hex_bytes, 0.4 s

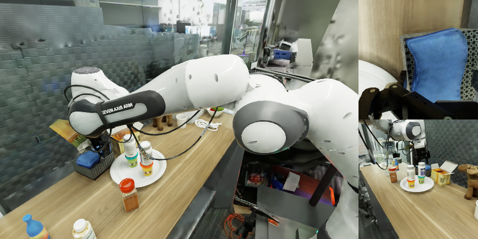R -326 458 529, -21 97 8, -83 -22 51, 82. Camera 530, 0 49 87, 100 0 0

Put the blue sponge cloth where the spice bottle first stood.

8017FF8108107F97E2A39
